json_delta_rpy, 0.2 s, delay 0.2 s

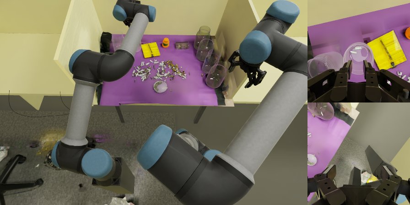R 301 -334 425, -3 1 -100, -85 -52 2, 85. L 892 160 193, 16 -1 -99, -21 -98 -2, 23. Camera -152 11 1017, 49 0 -87, 1 -100 1

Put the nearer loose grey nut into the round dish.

{"left": {"position": {"x": -0.1, "y": -0.1, "z": 0.5}}}
